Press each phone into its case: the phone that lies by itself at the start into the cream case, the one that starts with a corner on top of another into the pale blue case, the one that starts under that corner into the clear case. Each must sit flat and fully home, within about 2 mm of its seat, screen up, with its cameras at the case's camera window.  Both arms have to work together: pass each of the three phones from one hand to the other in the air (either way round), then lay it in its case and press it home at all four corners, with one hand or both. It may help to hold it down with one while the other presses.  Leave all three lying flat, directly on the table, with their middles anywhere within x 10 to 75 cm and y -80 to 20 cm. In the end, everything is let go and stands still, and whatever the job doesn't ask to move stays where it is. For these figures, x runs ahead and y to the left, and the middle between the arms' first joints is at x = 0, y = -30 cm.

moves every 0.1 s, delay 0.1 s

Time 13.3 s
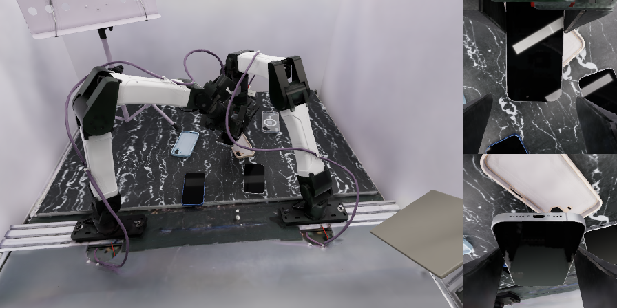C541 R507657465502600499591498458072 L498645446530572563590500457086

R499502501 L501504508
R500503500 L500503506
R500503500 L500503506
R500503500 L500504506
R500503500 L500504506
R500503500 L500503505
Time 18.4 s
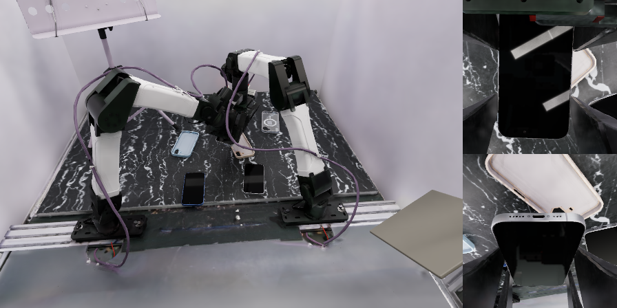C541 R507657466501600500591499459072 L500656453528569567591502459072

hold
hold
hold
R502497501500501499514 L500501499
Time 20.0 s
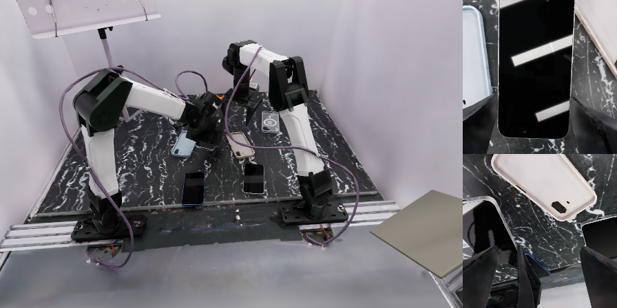C541 R508651468501600499590499457085 L479663455514574566596506473072

R500501503 L477489507503498493490
L476491506502499494490
L471493505502499494490
L474491506503499495490
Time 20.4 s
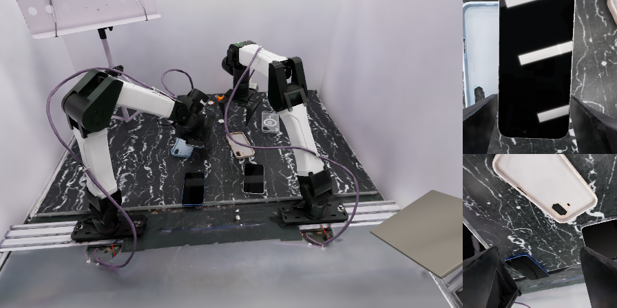C541 R508652469501600499591499458085 L467664458509574566598504482072

L482494506503501495490
L491497504504503495490
L494499504504503495490
L495500503504503495490
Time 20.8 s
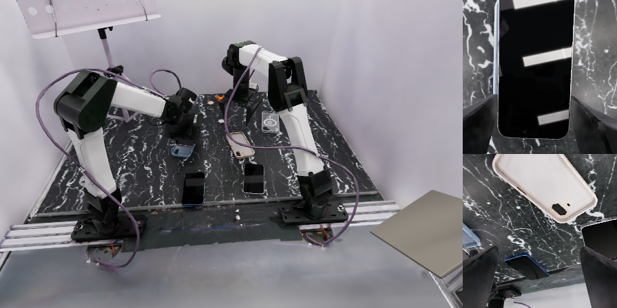C541 R508652469501600499591499458085 L459666460505575566599505487072

L499496504504503495490
L504495504505504494490
L507496503505505495490
L508500502505505495490
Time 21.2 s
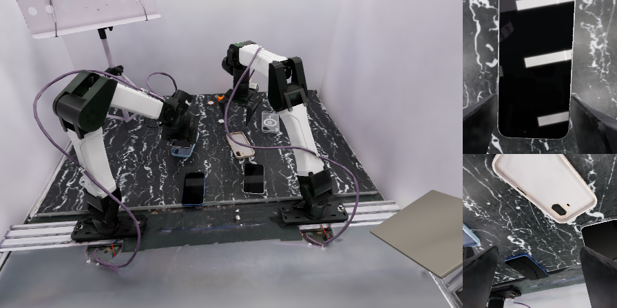C541 R508652469501600499591498458085 L457667460505575566599504489072

L507502502504505495490
L508503502504505495490
L508501502503505496490
L508500502503505496490
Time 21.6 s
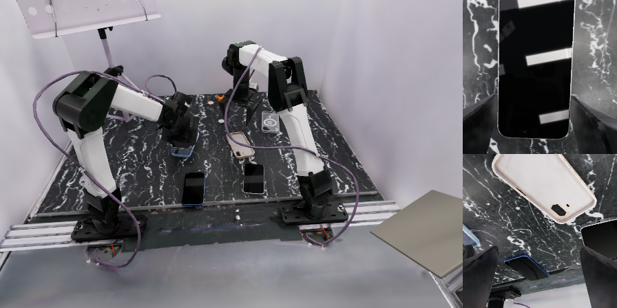C541 R508652469502600499591498458085 L457668460506574567599503489072

L507500502503505497490
L507500501503505497490
L507500501502505497490
L506501500502505497490
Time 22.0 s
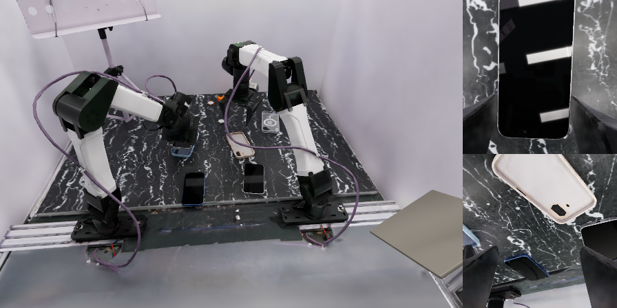C541 R508652469502600499591498458085 L457668461506573568599503488072

L506500500502504497490
L505499501502503498490
L503497502
L502496503
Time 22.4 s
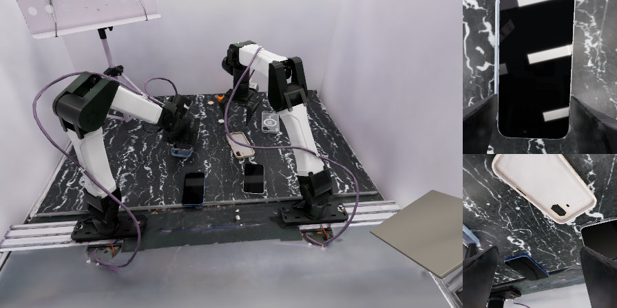C541 R508652469502600499591498458085 L458669460510573568599501484072

L501497501
L500498500
L499498500
L499498500
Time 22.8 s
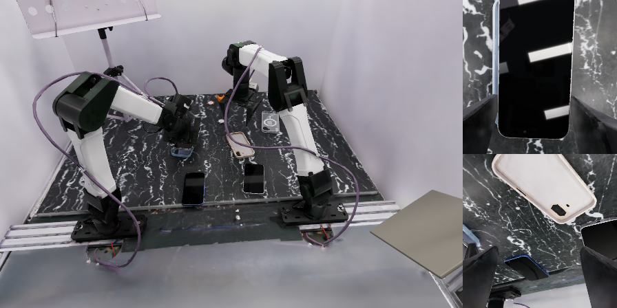C541 R508652469502600499591498458085 L459669461511572569599501484072

hold
hold
hold
L499498500
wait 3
L499499500
L498500500
L495504500
L492506500
L493507500
L495507500
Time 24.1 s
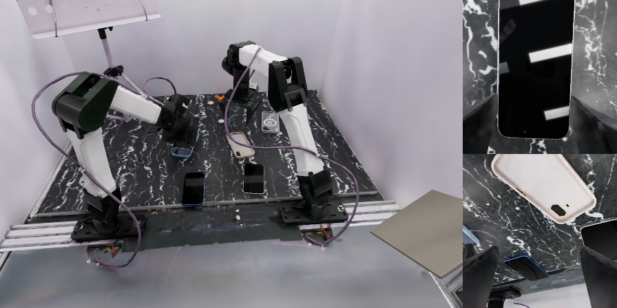C541 R508652469502600499591498458085 L456669461509573568599501486072

L498506501
L500506501502502499490
L501508501502502499490
L503508501
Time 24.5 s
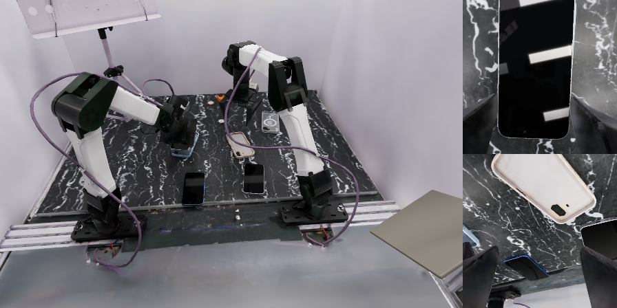C541 R508652469502600499591498458085 L455671461509573568599502486072

L504508502
L504507502
L503507501
L503508500
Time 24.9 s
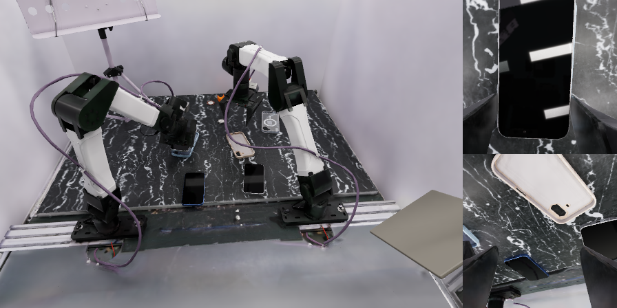C541 R508652469502600499591498458085 L455671461509571570599501486072

L503508500
L503508500
L503508500
L502508500
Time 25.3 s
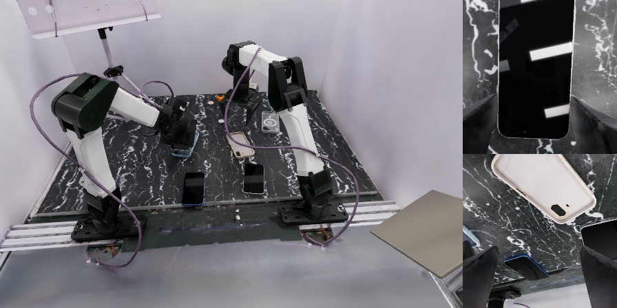C541 R508652469502600499591498458085 L455671461510571570599501486072

L502508499
L501507499
L500504499
hold
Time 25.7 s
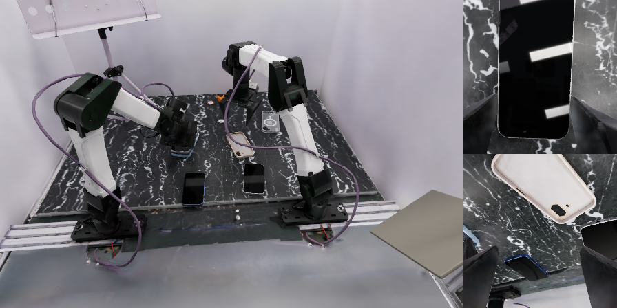C541 R508652469502600499591498458085 L456673461510571569599501484072

hold
hold
L500499500500500500514
L500500500500500500514
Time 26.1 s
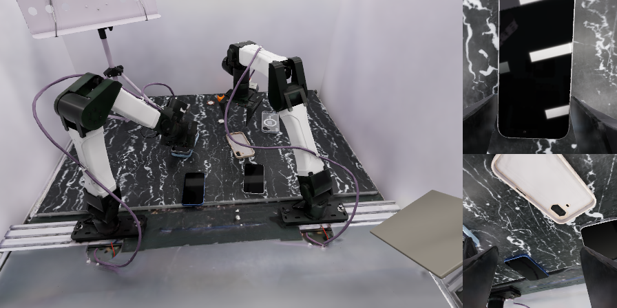C541 R508652469502600499591498458085 L456673461511571569599501484072

L500500500500500500513
L499501498
L498502496
L498502496
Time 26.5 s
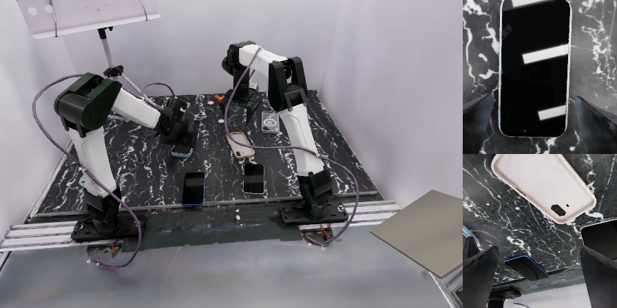C541 R508652469502600499591498458085 L456672462511570570599500484084

L498502496
L498498496
L498494496
L498487497
L499478499
L503477514
L506479528
